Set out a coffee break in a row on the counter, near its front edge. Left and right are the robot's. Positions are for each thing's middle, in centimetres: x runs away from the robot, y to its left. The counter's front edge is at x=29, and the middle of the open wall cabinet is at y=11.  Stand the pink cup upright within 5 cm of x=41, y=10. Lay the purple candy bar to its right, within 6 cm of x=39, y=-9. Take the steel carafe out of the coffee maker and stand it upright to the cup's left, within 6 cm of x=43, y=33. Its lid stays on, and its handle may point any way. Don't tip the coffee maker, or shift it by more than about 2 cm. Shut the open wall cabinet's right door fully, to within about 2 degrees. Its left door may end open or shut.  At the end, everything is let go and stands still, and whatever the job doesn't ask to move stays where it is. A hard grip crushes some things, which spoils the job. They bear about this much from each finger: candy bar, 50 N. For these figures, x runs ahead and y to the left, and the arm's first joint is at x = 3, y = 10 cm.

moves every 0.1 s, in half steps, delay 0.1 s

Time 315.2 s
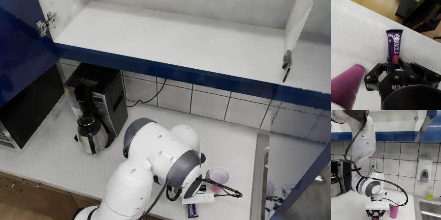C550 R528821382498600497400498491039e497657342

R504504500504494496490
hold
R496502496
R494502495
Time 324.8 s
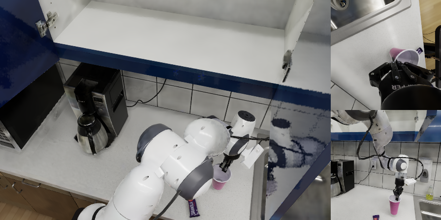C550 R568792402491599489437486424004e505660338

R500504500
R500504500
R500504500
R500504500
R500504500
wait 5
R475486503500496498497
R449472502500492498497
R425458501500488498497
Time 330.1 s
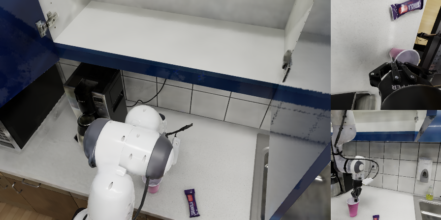C550 R487799404496599485481485403004e477645337

R502502498
R502502496
hold
hold
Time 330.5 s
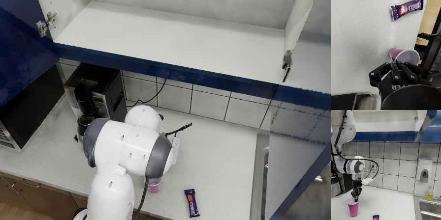C550 R487799404497599486480486403004e477645338

hold
R500498496500500500540
R500496496500500500540
R500452496500500500540
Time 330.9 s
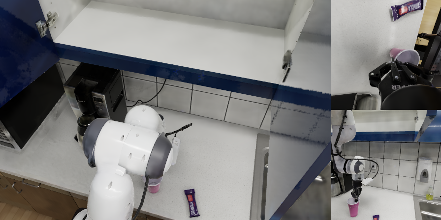C550 R488799404497599486480486403011e477645337

R500406500500500500540
R500364500500500500535
R497336494498498502526
R495368489498496502516
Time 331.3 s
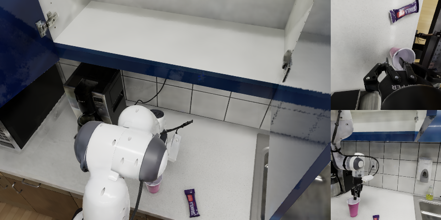C550 R488790405498599487477487403049e473642332

R493412487498494504506
R491456487495494506500
R487484486495496507500
R487494488495496507500
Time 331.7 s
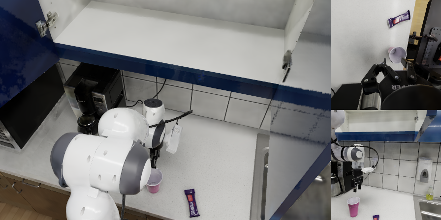C550 R489777405500599488477489403060e464638323

R487494490495496507500
R491492495497496506500
R494492499
R500492502
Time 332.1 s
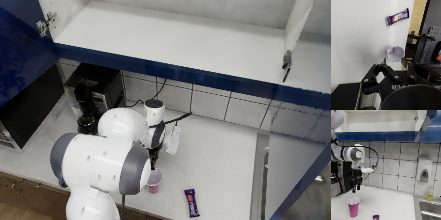C550 R488778403498599486479486403060e464638323

R502492504
R502494504
R502496504
R500498504
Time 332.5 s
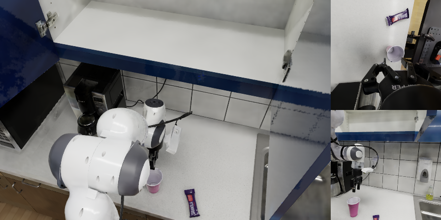C550 R488777403497599486480486403060e464638322

hold
R498502500e504502504
R494506497496496498500e504502504
R487510492493492495500e501502508
R482516486489488491500e501502510
R476522481488482484500e500504514
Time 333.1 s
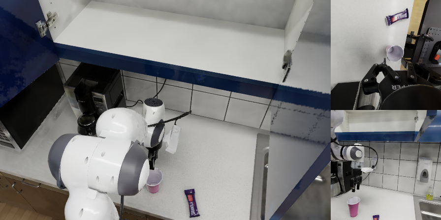C550 R487777403498599485481485403060e464638322

R472528477484480478500e500504518
R469534472483478474500e497506524
R465538468484474468500e495508526
R467540468484470464500e493508527
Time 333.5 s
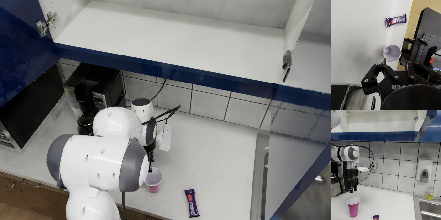C550 R483779399509597478492478403060e463638324

R471538469486466460500e488508531
R477536473489462456500e484510532
R480532482493458453500e480510532
R481530490500454450500e476510533
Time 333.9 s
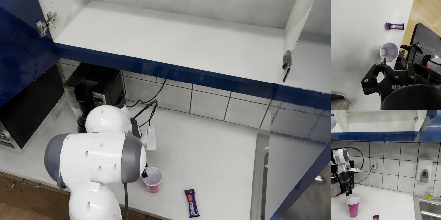C550 R478782395532591474506471405060e461639327

R480526502506450448500e472512533
R477522511512448449500e466512532
R471516525518444452500e462512532
R461512538523440454500e456514529
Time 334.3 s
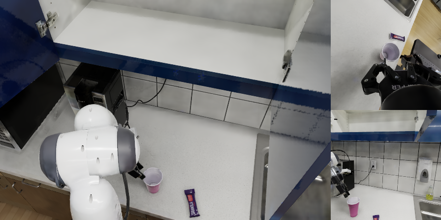C550 R475784396559579487523468408060e456640331

R448508548529436459500e453514527
R433508555532432463500e447514524
R417506559538430470500e443516520
R401506559539428476500e440516517
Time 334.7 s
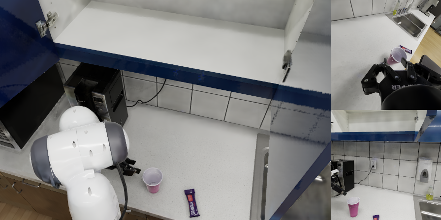C550 R468783404575564519546471416060e450641333

R383504557540426482500e438516513
R369506551539424490500e439516509
R356508542537424496500e439516503
R350510529534426502500e440516499
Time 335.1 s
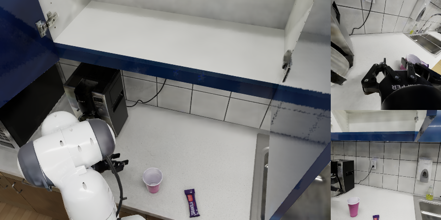C550 R450781414566548558572480434060e442643334

R347512515529428507500e440516495
R347516500525432511500e442514493
R352518489521434512500e445514490
R362520478517440514500e449514490
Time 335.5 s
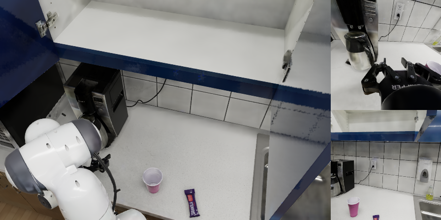C550 R427779419540537584591489461060e435645333

R374522471512444516500e455512489
R393524466508452515500e459512489
R414526464505460513500e465510490
R433526466501468510500e471508493
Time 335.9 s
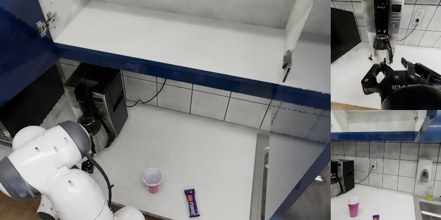C550 R408779418515530594599495486060e429646331

R457526471499476510500e478508495
R479526475497484508500e484506498
R494526479495490506500
R500526480493492505500
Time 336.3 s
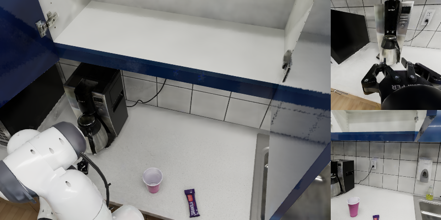C550 R401779416505529596600498495060e427646330

R500526480493492505500
R500526480493492505500
R500526480494494503500
R500520486496498504500
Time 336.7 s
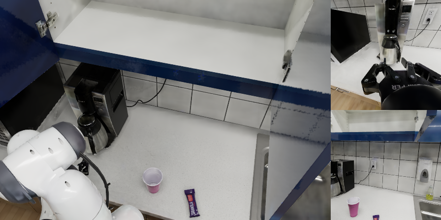C550 R401780415503529596600499498060e427647330

R499512492
R498506498
hold
hold
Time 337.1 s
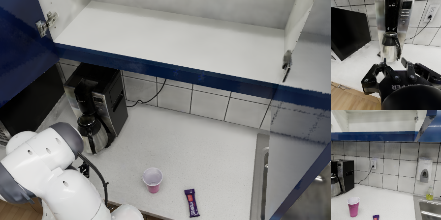C550 R401782413502530595600500498060e426647330

R498498504
R498498504
R498498504
R498498504
R498498504
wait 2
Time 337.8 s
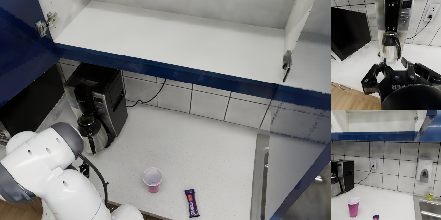C550 R401782413502531595600500498060e426647331

hold
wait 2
R513492528510496499500
R522482555522490501500
R528478568528488501500
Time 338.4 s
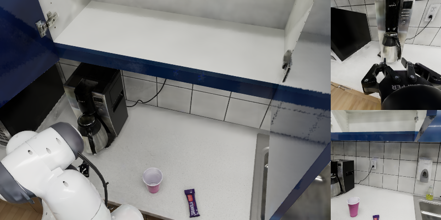C550 R401781415500529596600500499060e426647331

R533480578534488502500
R531482580536486502500
R524484573534486504500
R519486577536484504500
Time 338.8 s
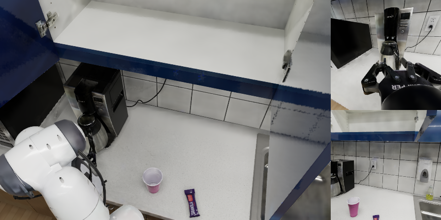C550 R407776426495514599600500505060e424650336

R515486578538482504500
R507492563532484506500
R497500558530482505500
R486502551527480507500e439574539
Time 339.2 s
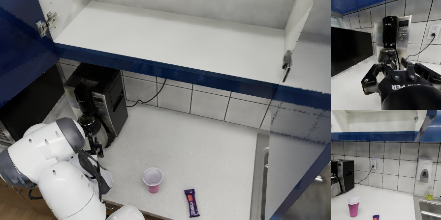C550 R411773437488499599599499512060e421657344

R483502546525480507500e434576531
R480504534521482506500
R473504525520482504500
R472504519518482504500
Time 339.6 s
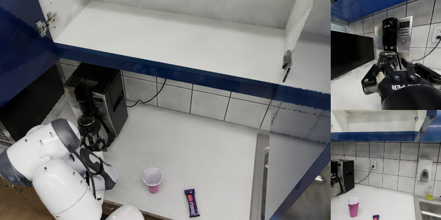C550 R411773445482489598598500518060e415665348

R474502517516484504500e440560499
R478502516515484506500e436560493
R474500513515484506500
R473500511515484506500
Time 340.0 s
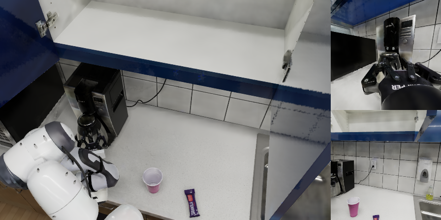C550 R410773448477483596597500523060e410670349

R479500510516486504500e441562489
R485500506512490503500e451550488
R486500498510492503500
R485498492508494503500
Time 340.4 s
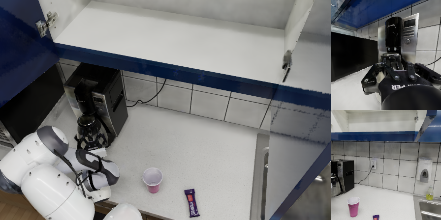C550 R408774451473480594596499528060e405676349

R487496490507496505500
R491494491507496505500
R493494491507498505500
R495498491506498503500
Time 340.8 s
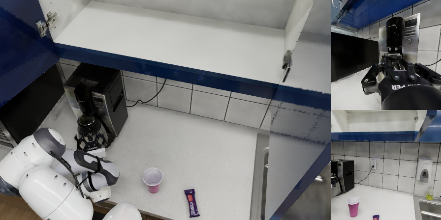C550 R407774451472478593596500529060e403678348

R495500493
R496500496
hold
hold
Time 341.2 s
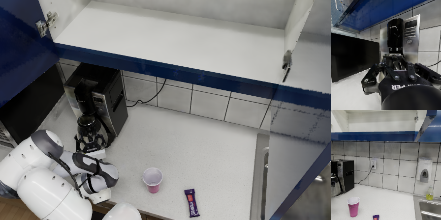C550 R406774450471476593595500530060e401679348

hold
hold
R499498508498500500460
R498498514498500500460
R498498514498500500460e491504491
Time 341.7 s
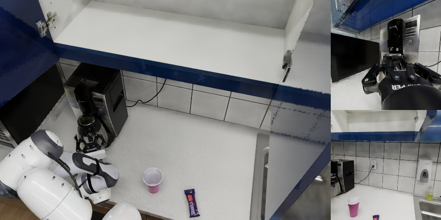C550 R406773450471475592595500530052e401680348

R499502510498500500460e489504491
R493504507498500500464
R487508505496500500474
R489510507496500500477
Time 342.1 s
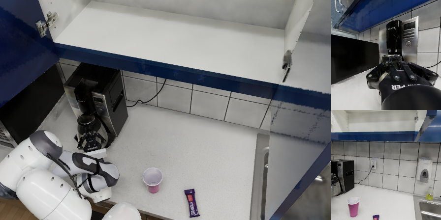C550 R407772451472474592596500529023e400680347

R491510507496500500477
R494506501496502500477
R493502493496504500490
R492498485496510500490
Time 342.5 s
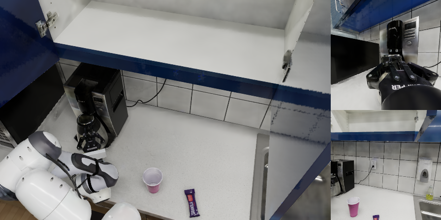C550 R407772450472474592596500529023e400680346

R488496479496516498490e486480464
R483494474496528498490e491470459
R475494469496540498490
R470490462498544496490
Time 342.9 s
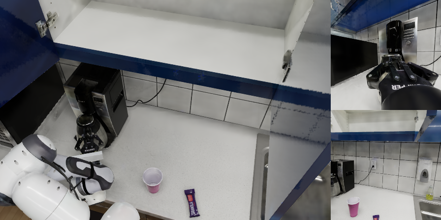C550 R406773449479475595598502522023e397680343

R465488456496546496490
R464486446496540496490
R463484433497536494490
R465480423497532494490
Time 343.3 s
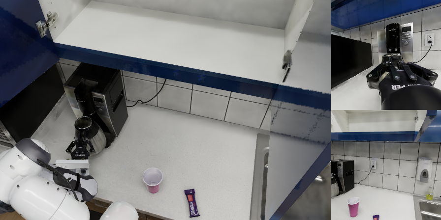C550 R401774442500475597600503501022e395678337

R465474421497528494490
R468468430499524494490
R477460441499522494490
R485452452501520494490
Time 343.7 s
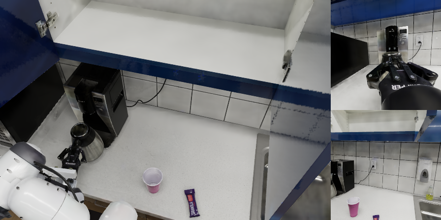C550 R396775432512477597599502488022e394676333

R492448463503518494490
R495446469503516492490
R497446473503514492490
R499444474505514491490
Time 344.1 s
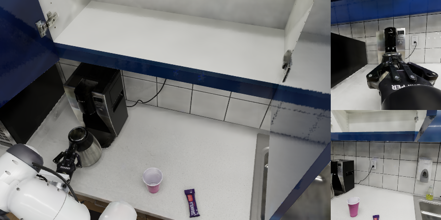C550 R394775427519479596598503482022e394674330

R499444474505512491490
R499442474505512491490
R499442476505512491490
R500444482505510491490
